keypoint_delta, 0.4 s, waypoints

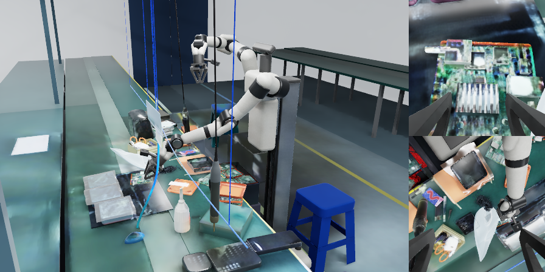R -24 378 1879, 5 98 -20, -20 -18 -96, 89. L -300 827 1675, -67 73 -11, -16 0 99, 55. Camera 848, 0 34 94, 100 0 0

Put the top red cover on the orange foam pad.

R504510491492492459509509542 L503486501499499507500499498
